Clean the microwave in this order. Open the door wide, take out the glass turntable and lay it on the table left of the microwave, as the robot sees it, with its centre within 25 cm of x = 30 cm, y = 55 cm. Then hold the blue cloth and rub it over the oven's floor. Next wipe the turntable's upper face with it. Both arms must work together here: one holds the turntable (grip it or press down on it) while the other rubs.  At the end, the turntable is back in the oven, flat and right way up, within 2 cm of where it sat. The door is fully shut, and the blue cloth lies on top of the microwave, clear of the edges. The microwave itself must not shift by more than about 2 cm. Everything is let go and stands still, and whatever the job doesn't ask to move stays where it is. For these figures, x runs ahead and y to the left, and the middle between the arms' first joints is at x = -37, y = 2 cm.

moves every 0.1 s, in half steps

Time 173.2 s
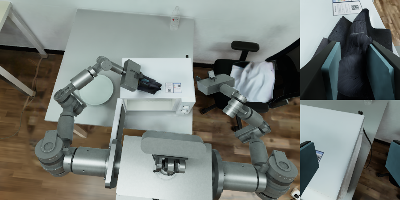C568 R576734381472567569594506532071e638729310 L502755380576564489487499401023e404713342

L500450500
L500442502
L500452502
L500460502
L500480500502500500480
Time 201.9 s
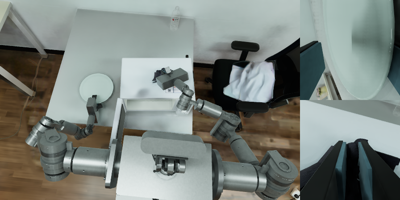C568 R525753399467561571591501542011e602726317 L413821383494549587503587451056e380733316

R504506500 L500500502496500500479
R504506500 L500498502496500500483
R504506500 L500500502496500498478
R504506500 L498500502494500499482
R504506500 L498500500490500499470
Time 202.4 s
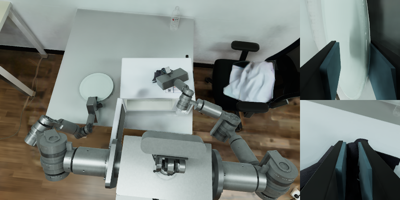C568 R525753399467561571591501542011e602726317 L413821383494553584503585447018e379732317

R504506500 L500498500488500499476
R504506500 L500498502494500501491
R504506500 L500498502500500500495
R504506500
R504506500
R504506500
R504506500
R504506500
R504506500
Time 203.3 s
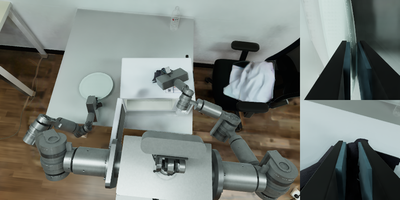C568 R525753399467561571591501542011e602726317 L413820384494556583503583444006e377729318

R506484501 L500480502496500500496
R506460499 L500458504
R502446500 L499444508496500498496
R498438502 L499436508492500499496
R498444500 L501422508492500499496
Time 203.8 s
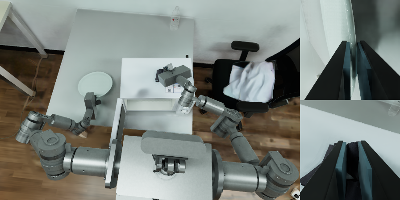C568 R528744399470564570592499540011e602721320 L413808384494562578503578438006e371721319

R498448500 L499408510492498499496
R498472500 L499422510494498499496
R498492500 L501442506496500498496
L498468504
Re494506497 L500490504
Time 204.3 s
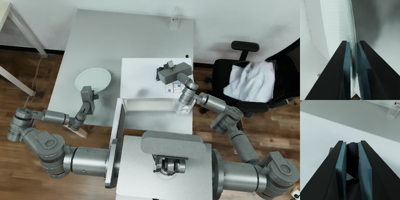C568 R528738400469564571592499540010e602718322 L413794385494566575505575434006e365711319

Re494506497
hold
hold
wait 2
R531496491498502500491 L504474500506494503496
R564490481 L510448499511488507496
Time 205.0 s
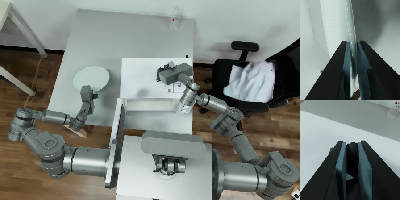C568 R528738398469564570591500541010e602719322 L412791385491564576505577436006e366712319

R596488476496502502491 L522420502513486507496
R610484471496504502491 L524400504513482507496
R620482470496506502491e568534473 L531388507507482505496
R623482467496504502491e567536467 L537378510501484506496
R615484468496504502491 L549378511496490502496e552506535
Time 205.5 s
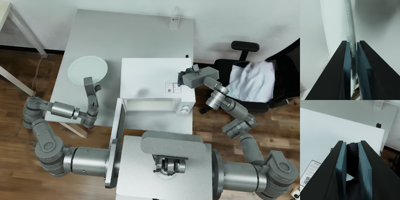C568 R558733390470566569593503538010e622726317 L418765386473557577508582443006e376709331

R612484470496504502491 L555380508494494499496e559522528
R594484476 L559392502491494495496
R575488482498502500491e532512479 L565398505493498495496
R539494492e505512489 L587404503495502492496
R506500497 L602412498497504490496
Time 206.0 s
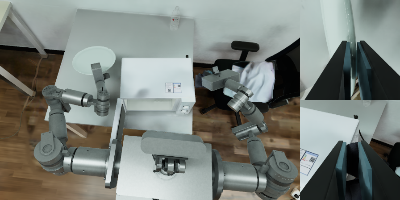C568 R581730384471568568594505534010e635729311 L435735388471563572512577437006e395704343

L605430481501504490496e608476535
L603450469503504490496e607490521
L587468451493508489496
L570476441485512491496
L541484452477520494496
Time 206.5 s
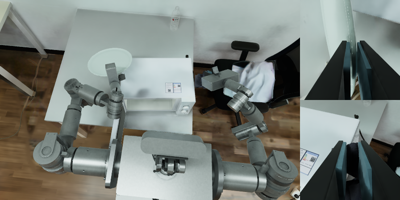C568 R581730384471568568594505535010e635729311 L458723378480569570515572433006e420700348

L523488468473526495496
Re490506499 L502492482475532494496e448474503
Re490508499 L495496492476542496496e422478500
L490494501484546498496
L494494505492548497496
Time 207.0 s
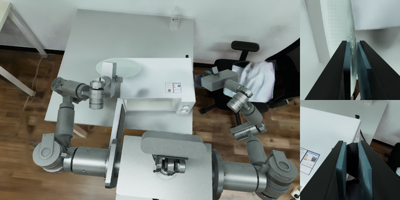C568 R580730384471568568593505535010e634729311 L461721373508584554485554417006e406697348

L499502510498546498496
L503508514502548498496
L512518515508546495496
L518528518513544491496
L536544514517544488496
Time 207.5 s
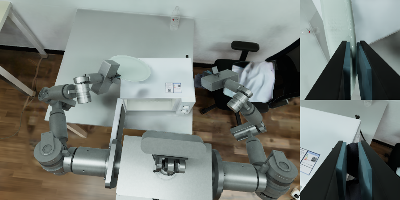C568 R580730384471568568593505535010e634730311 L465725377537579549453562437006e391708340

L549554511518540484496
L579560502518532482496
L600568494518526480496
L611562485513518485496
L619554480507510489496
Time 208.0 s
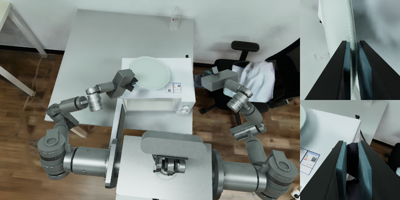C568 R580730384471568568593505535010e634730311 L486739378559564550451577459006e392727329

L612536478505506491496
L594526480
L567526485502502498496
L541530490
R476502517500496502491 L517532494
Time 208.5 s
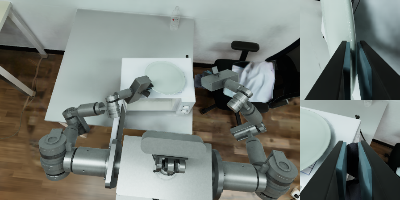C568 R579730385470568567593506536010e633729312 L508748374563560550453580464006e408736328

R451504535498492504491 L504528498
R427506550497488506491 L502528498
R410504560499486508491 L502528498
R402506562499484508491 L500518498
R402510564497484506491 L498506500
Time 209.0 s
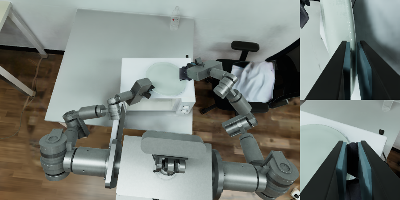C568 R560733398459567562588512545010e623725317 L509752374564558550454581465006e407738325

R411510553499486506491
R430516539498490504491
R447528511498494502491e487486509
R459538492498496502491e502502498
R476542486
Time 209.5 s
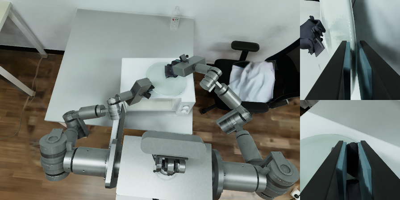C568 R541738405450565557583516554010e614720321 L509752374564558550454581465006e407738325

R482536484
R489522489
R496508496e508498501
Re508494503
hold
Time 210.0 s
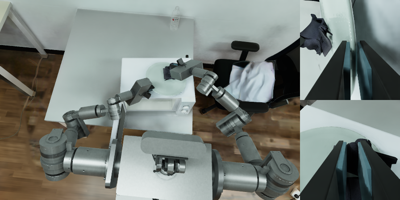C568 R538743403450565557582516554010e614723320 L509752374564558550454581465006e407738325

hold
hold
hold
hold
L500492500
L500484500
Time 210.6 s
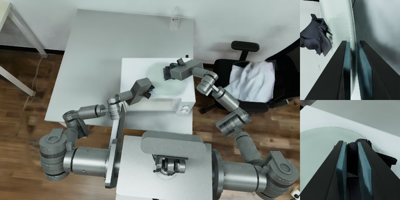C568 R538743403450565557583516554010e614723320 L509752374564559550453581465006e407738325

L500488500
L502496500
hold
hold
L498492500
L500484500
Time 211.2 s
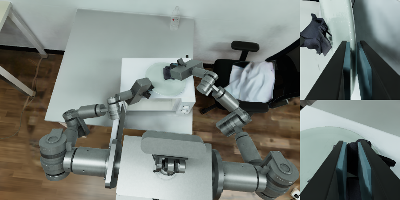C568 R538743403450565557583516554010e614723320 L508751373563559550453580464006e407737326

L500488500
L500494500
hold
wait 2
L502506500
L500516500
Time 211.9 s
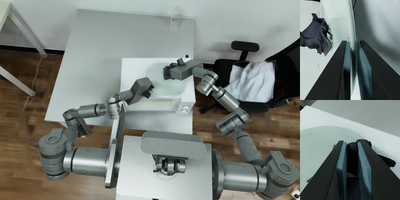C568 R538743403450565557583516554010e614723320 L509751373563559550453580464006e407737326

L500510500
L500504500
hold
hold
R502506496
R503512490
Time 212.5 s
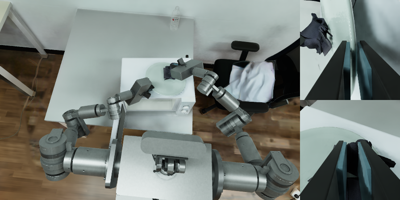C568 R538743403450565557583516554010e614723320 L509751374563559550453581464006e407737326

R505514489 L498500500
R505516489
R505516489e517504494
R505518489e520502496 L500498500
R505516489
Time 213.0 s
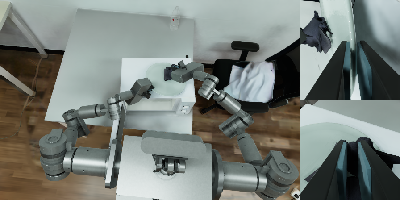C568 R539745401449563559582516554010e617725318 L509752373563559550452580464006e407737326

R503514492
R500500500
R500500500
R502504498
R500506498
R500504498
R502504498
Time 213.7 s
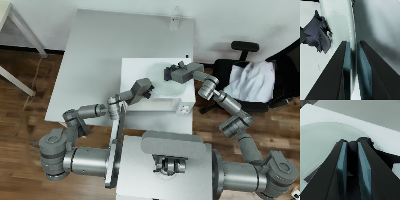C568 R539745400449563559583516554010e617726318 L509752373563559550452580464006e407737326

R484500484
R467496469500500500492
R462496466
R456494462
R456494460
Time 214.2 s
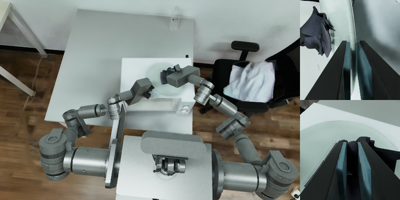C568 R533743394451563560583514553010e613727317 L508752373563560550452580464006e407737326

R458494460
R473498477498500504492
R491504495
R520510516
R537512530
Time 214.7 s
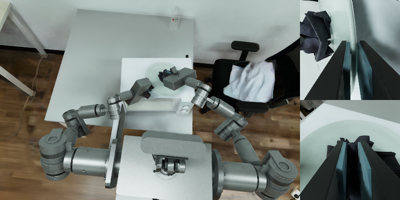C568 R528742390448562559582516555010e611728316 L508752373563560550452580464006e407737326

R542512534
R546514538
R542514536
R537512532
R524508518
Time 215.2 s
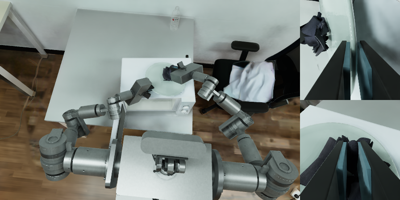C568 R538745400448562558582518554010e617726317 L508752373563560550453580464006e407737326

R509506505
R502504500
R502504498
R502504498
hold
R500504500
R500504500
hold
R484500486
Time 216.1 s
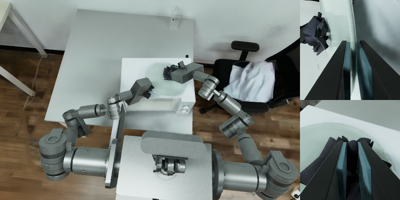C568 R539745400449562559583517554010e617726317 L508752373563560550453580464006e407737326

R465496471
R456494464
R454492462
R452492463
R452492463
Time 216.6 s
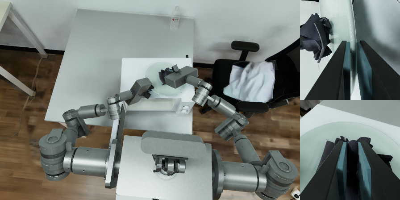C568 R529742392450563560583514554010e612727317 L508752373563560550452580465006e407737326

R478498478
R503504494
R529510511
R547514523
R553514529
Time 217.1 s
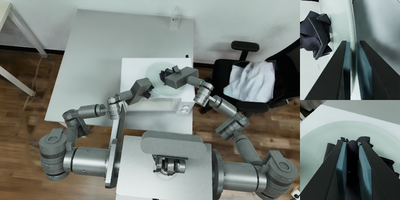C568 R532743393448562559582517555010e614728316 L508752373563560550452580465006e407737326

R555514531
R534510517
R516508502
R488500483
R465494469
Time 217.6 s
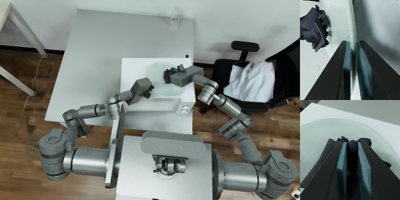C568 R537744394450563559583516553010e617728316 L508752373563560550452580464006e407737326

R452494463
R450492461
R456494464
R458496466
R476498480
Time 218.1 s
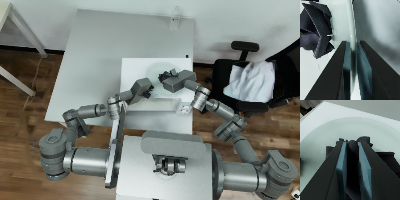C568 R527742387450563560583514554010e610729316 L508752373563560550452580465006e407737326

R491502493
R498504496
R498502496
R498502498
R498504498
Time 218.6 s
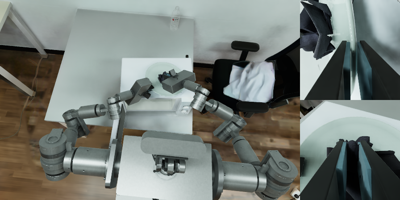C568 R526741386450563560583514555010e610729316 L508752373563560550452580465006e407737326

R498504496
R498502496
R498502498
R516506514
R535510531
R546512538
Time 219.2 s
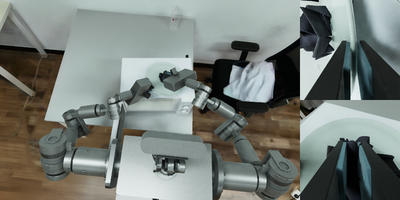C568 R529742389448562558582517555010e612728316 L508752373563560550452580465006e407737326

R548512541
R548512541
R546512538
R515504513
R482496486
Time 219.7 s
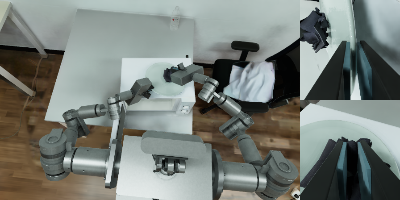C568 R538744397449563559583517554010e617727317 L508752373563560550453580464006e407737326

R461494472
R452492463
R452492461
R452492463
R485500489
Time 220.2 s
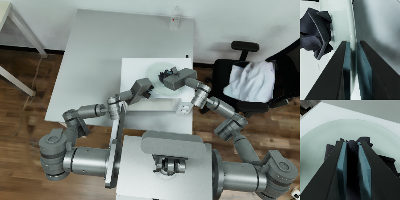C568 R528742390450563560583514554010e611728317 L508752373563560550452580465006e407737326

R518508514
R539512528
R548512535
R548512535
R546512534
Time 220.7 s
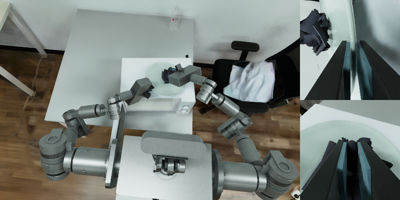C568 R536744396448563558582518554009e616727317 L508752373563560550453580464006e407737326

R526508519
R508504503
hold
hold
hold
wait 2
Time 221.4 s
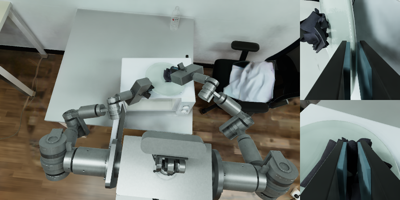C568 R538744397449563558582517554009e618726317 L508752373563560550453580464006e407737326

R506480499
R510456499
R520444500502502498492
R530440497
R557460490502508498492
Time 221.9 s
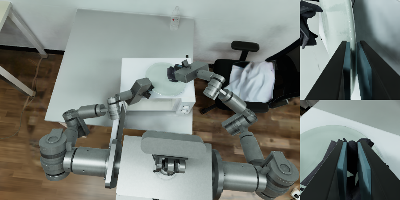C568 R543736396450565558583516553009e620722320 L508752373563559550453580464006e407737326

R581476488503512494492e533514487
R603488483503514492492e542522478 L500478498
R612492478501516494492 L500454498500502500496
R608494479501516494492 L493434493498516502496
R603492481501516492492 L488418483496526502496
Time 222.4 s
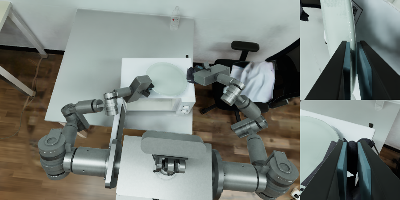C568 R569731391463566565590509542009e633725315 L508744371565561545450579465006e407732331

R581494486501512494492 L489398469493520509496
R563494490502510496492e522512482 L494386456489514515496
R532498495e503512490 L506390445489496515496
R506500497 L508396437490478519496
R472504505 L508422437490470519496
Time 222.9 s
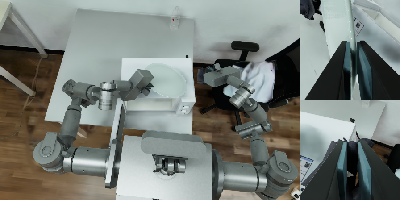C568 R583730389471567568594506534009e639726311 L506718359556575536440566456006e418702348

R443508512502498500492 L504444445490462517496
R417510515504496498492 L499464450488460517496
R403514516 L495476452486460516496
R391514519504498498492e403508518 L493486448480462516496
R386512522e397506515 L489494451476464517496e539420484
